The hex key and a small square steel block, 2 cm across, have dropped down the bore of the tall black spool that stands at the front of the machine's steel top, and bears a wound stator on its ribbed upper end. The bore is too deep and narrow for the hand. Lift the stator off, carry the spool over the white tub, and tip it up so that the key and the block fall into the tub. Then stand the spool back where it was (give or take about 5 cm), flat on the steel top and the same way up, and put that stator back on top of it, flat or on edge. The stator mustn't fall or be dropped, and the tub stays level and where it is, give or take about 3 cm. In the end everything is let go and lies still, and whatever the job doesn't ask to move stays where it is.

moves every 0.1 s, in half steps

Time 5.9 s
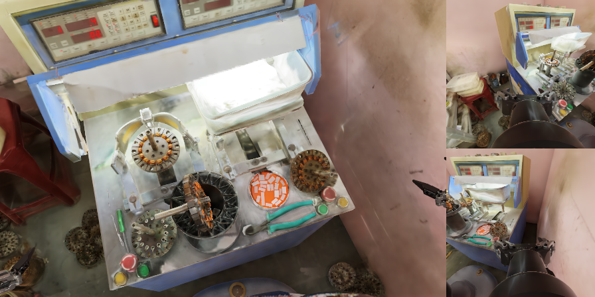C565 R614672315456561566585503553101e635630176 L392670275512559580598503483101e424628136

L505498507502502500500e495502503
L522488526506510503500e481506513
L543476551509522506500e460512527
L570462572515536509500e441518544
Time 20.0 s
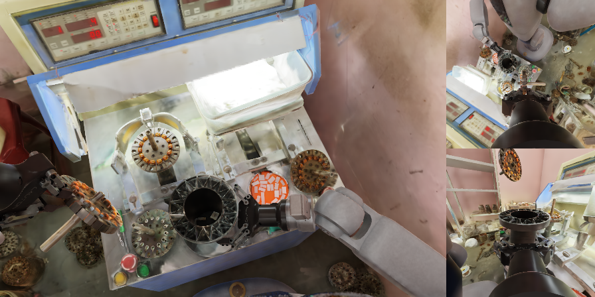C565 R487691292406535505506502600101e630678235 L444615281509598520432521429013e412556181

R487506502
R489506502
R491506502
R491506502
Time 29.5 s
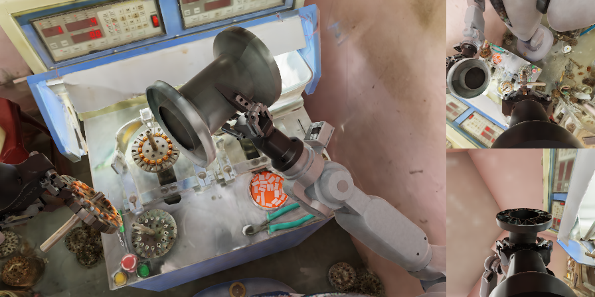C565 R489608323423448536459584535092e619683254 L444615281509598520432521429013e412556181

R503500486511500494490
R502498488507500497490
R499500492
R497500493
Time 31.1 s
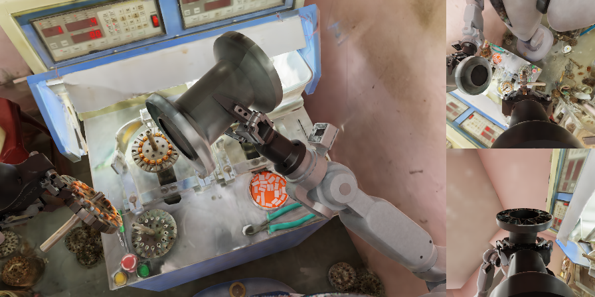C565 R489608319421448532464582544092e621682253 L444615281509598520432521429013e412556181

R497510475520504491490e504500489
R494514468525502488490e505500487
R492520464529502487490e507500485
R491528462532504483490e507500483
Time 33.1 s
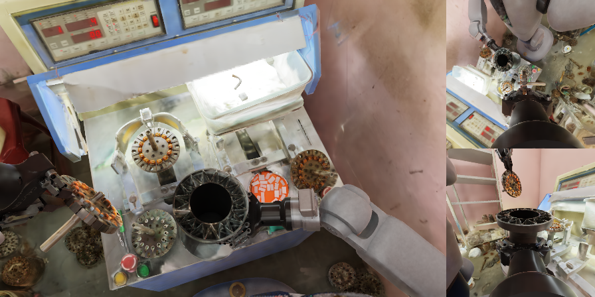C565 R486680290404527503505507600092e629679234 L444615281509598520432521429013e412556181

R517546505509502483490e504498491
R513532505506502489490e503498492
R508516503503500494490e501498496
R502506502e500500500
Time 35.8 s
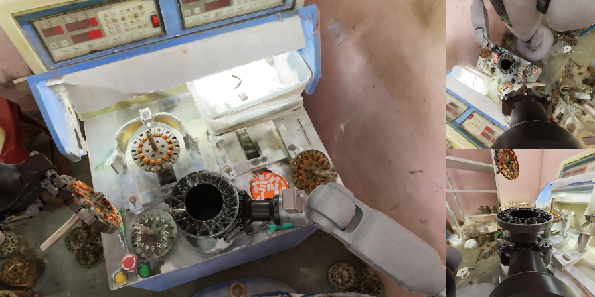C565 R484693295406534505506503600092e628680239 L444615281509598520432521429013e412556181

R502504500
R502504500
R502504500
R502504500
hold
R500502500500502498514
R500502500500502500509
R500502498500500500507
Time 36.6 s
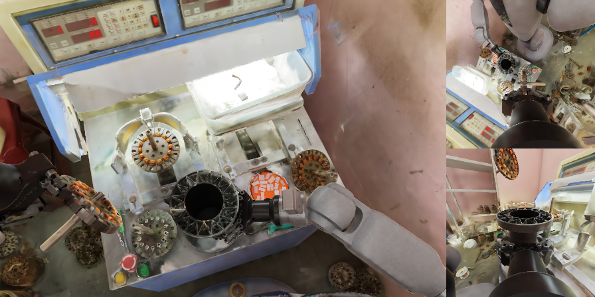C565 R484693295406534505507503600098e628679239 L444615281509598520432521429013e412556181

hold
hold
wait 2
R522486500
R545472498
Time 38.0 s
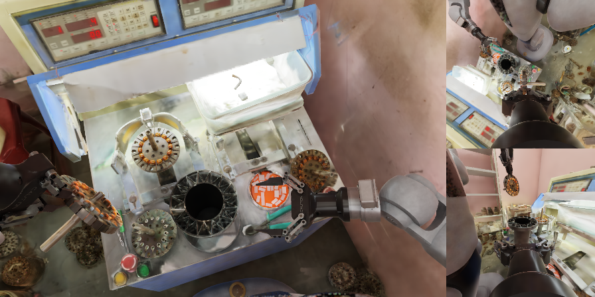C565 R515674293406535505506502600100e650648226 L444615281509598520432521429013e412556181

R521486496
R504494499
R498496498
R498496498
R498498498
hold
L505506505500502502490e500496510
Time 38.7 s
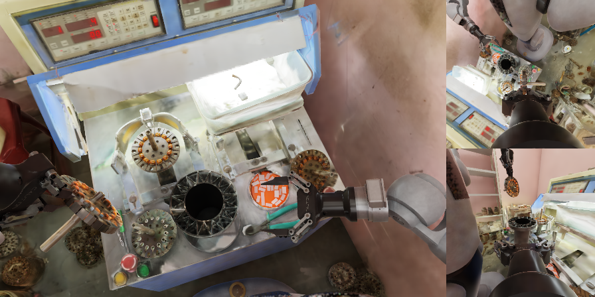C565 R517673293406535506507502600100e650647224 L444615281509598520432521429013e412556181

L523522519497510506490e493490535
L551542534497524508490e483486568
L576560539495534507490e475490593
L593570536497540506490e469500610
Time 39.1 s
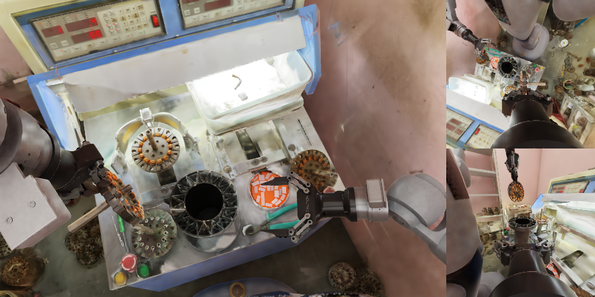C565 R517673293406534505507502600100e650647223 L455624289507598516420516442013e408554197

L604572530498544500490e469512614
L609568518499544496490e469522610
L600558508501538492490e474528597
L581542501501530492490e480528574
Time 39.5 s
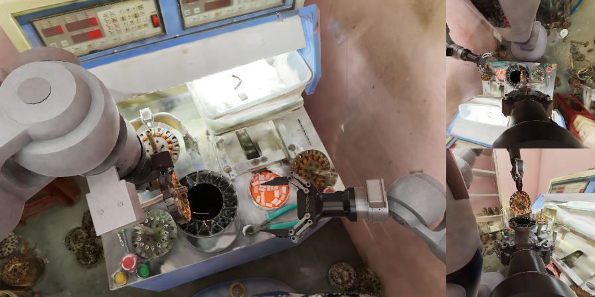C565 R517673293406534505507502600100e650647223 L474636293514598514408518464013e403558216

L552524495501520494490e488520545
L521508496500508498490e495508517
L507502497
hold
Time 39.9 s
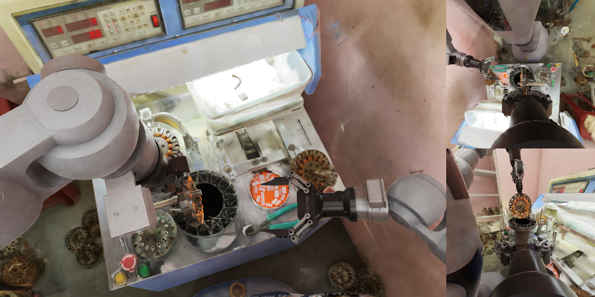C565 R517673293406534505507502600100e650647223 L480638293517598513406520472013e402560222

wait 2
L502504498
L502508498
L502512498
L502512500500500498490
L502512500e508488489
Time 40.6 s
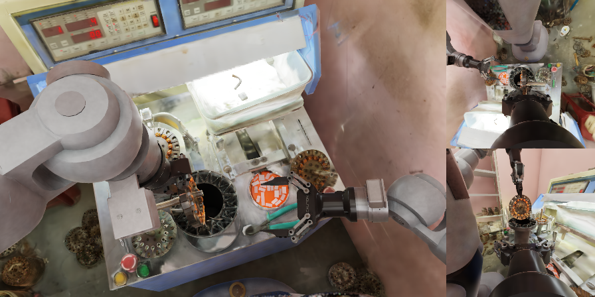C565 R517673293406534505507502600100e650647223 L481640293518597513406521472013e402560222

L502512500e510486488
L500512498
L500512498500500498490
L500512500
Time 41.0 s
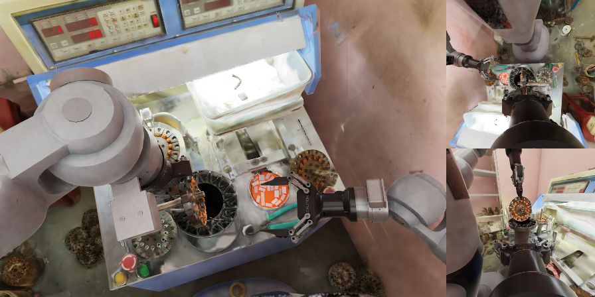C565 R517673293406534505507502600100e650647223 L481642293519597514406522472013e403559221

L500514500
L502514500
L502512498e503496496
L502512500500500498490e503496496
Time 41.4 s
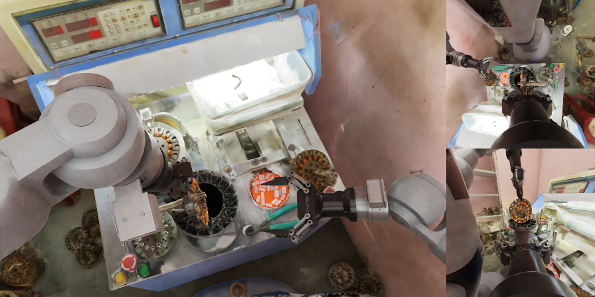C565 R517673293406534505507502600100e650647223 L482644294520597514407523472013e403559222

L500510500
L500510498
L500510498
L500512500
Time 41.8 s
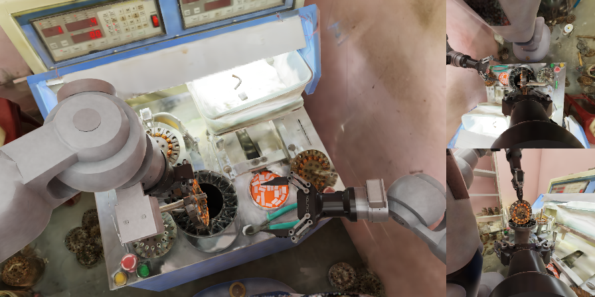C565 R517673293406534505507502600100e650647223 L482646294520597514407523473013e403559222

L500512500
L502512498
L502512498
L502512498
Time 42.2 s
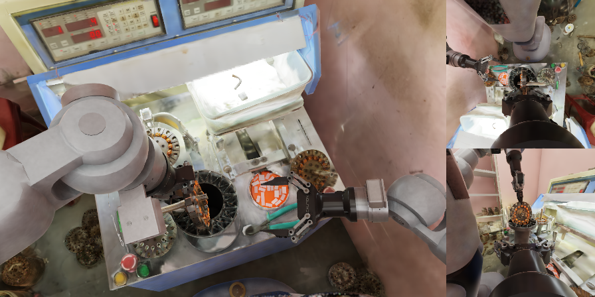C565 R517673293406534505507502600100e650647223 L482648294520597514407523472013e403559223

L502512500
L502514498
L500514498
L500510498
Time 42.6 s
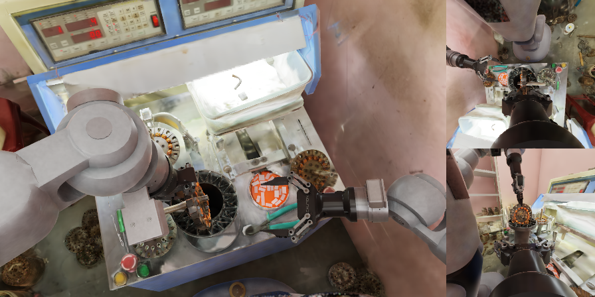C565 R517673293406534505507502600100e650647223 L483650294520597514407523472013e403559224

L500510500
L502512500
L500514498
L500514498
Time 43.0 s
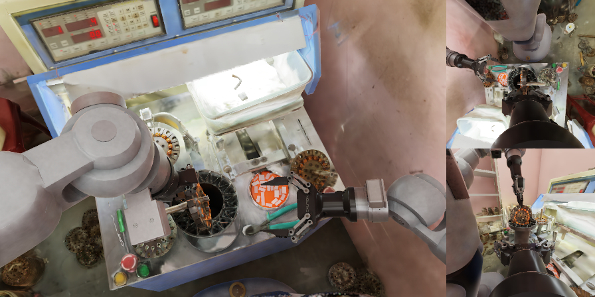C565 R517673293406534505507502600100e650647223 L483652294520597514407523472013e403559225

L500512498
L500508498
L497508495
L497508495
L497508495
L497508495
L496506497
L500500500
hold
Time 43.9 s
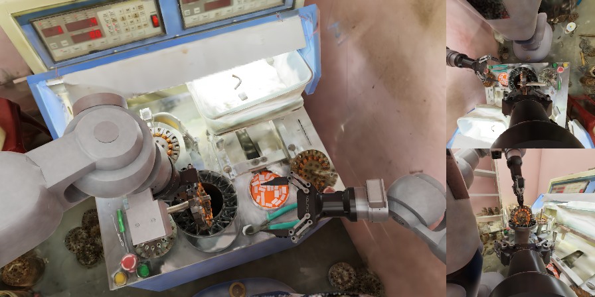C565 R517673293406534505507502600100e650647223 L484652295520597514407524472013e403559225

hold
hold
hold
L498502500500500500539
L498500500500500500539
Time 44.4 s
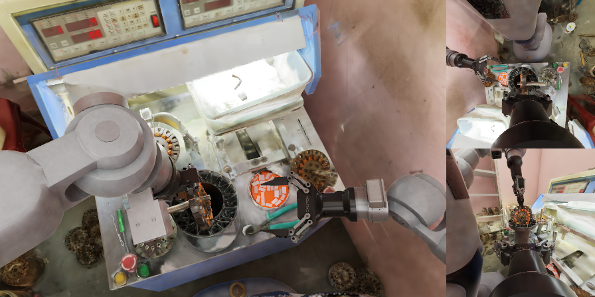C565 R517673293406534505507502600100e650647223 L484652295520597514407524472028e403559225

L500500498500500500532
L500500498500500500512
hold
hold
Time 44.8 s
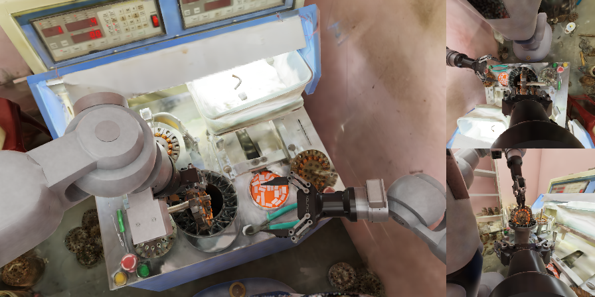C565 R517673293406534505507502600100e650647223 L484652295520597514407524472050e403559225

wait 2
L494478497
L491456496
L484434501502496498500
L476428500502490498500
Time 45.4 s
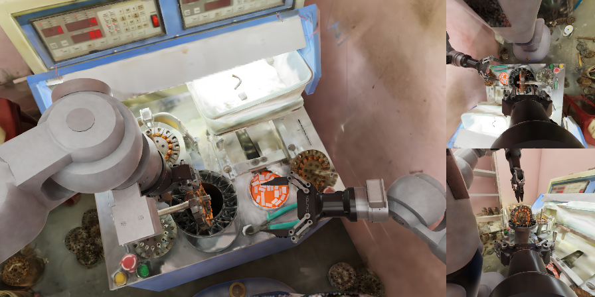C565 R517673293406534505507502600100e650647223 L481643293520597514407523470050e402559219

L468428496502486498500
L465432493502484498500
L470446497502486500500e509488453
L478462500500488500500e518480459
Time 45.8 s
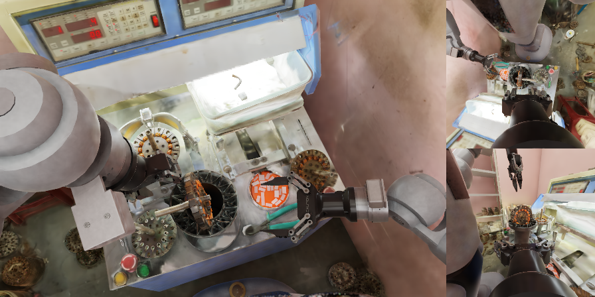C565 R517673293406534505507502600100e650647223 L475632291519597517411524462050e402559211

L486482499500494500500
L495494503
hold
hold
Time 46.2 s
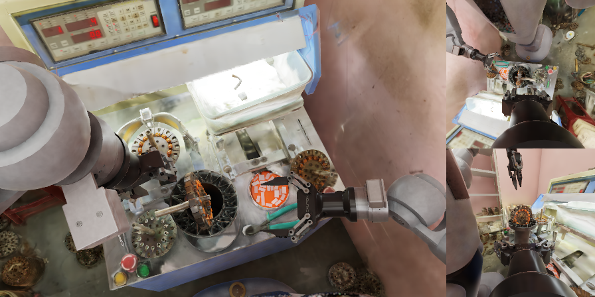C565 R517673293406534505507502600100e650647223 L473629291519597517412524460050e403558208

hold
hold
hold
hold
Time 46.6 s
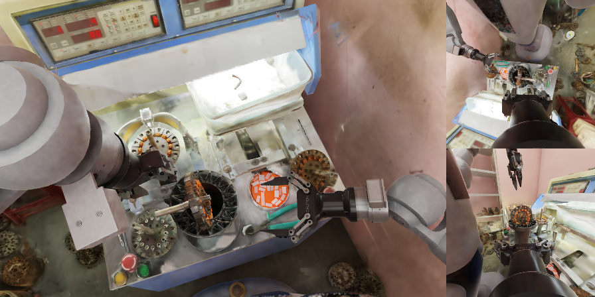C565 R517673293406534505507502600100e650647223 L473629291519597517412524460050e403558208

hold
hold
hold
hold
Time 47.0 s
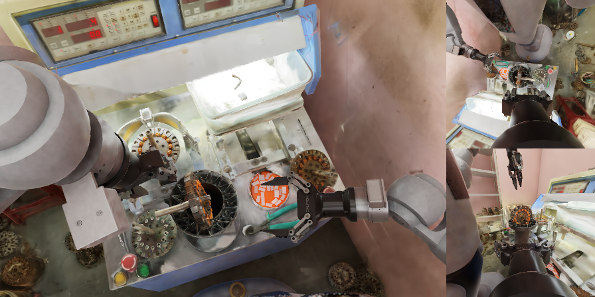C565 R517673293406534505507502600100e650647223 L473629291519597517412524460050e403558208

hold
hold
hold
hold
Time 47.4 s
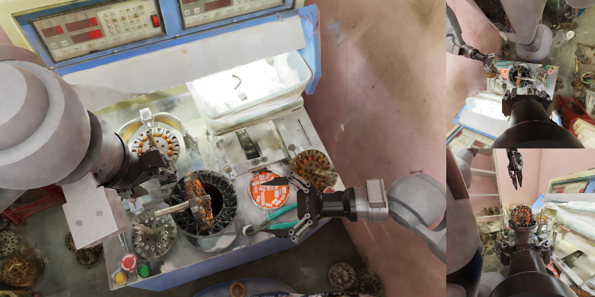C565 R517673293406534505507502600100e650647223 L473629291519597517412524460050e403558208

done
